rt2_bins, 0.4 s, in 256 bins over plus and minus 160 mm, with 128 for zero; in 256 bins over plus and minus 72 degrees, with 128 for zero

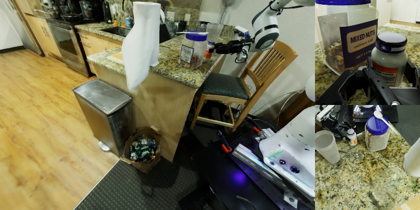R 593 -87 76, 51 84 -19, 85 -52 0, 50. Camera 20 599 325, 64 -38 -67, -46 -88 6

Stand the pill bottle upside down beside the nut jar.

0 128 127 119 128 128 128 229
